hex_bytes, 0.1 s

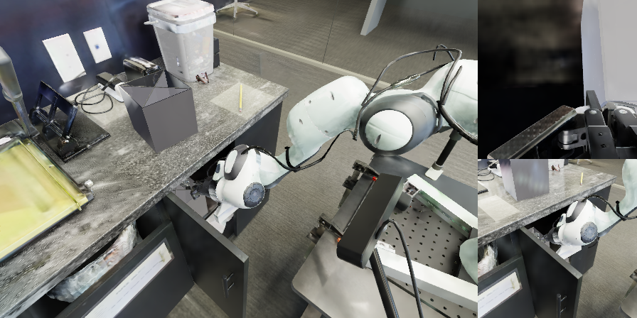R -156 757 595, -57 59 57, -71 0 -71, 4. Camera 909, 0 72 69, 100 0 0

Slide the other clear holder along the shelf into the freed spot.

8008008007FF80A7FCC76
